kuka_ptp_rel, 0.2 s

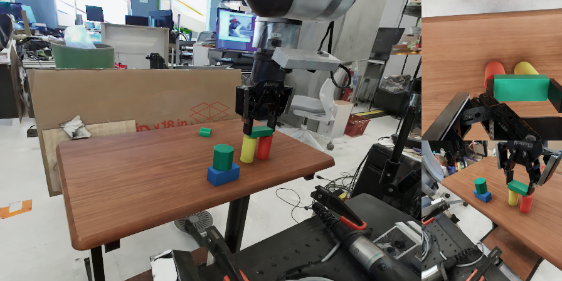R joints -16 15 8 -134 -3 148 -5, 508 -65 77, -2 2 -100, 0 100 2, 60. Camera 112 310 273, 78 -49 -40, -50 -86 9

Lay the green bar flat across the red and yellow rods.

PTP_REL {A1 0.12, A2 0.00, A3 -0.16, A4 0.04, A5 0.03, A6 -0.04, A7 0.13}
GRIP(19.8)
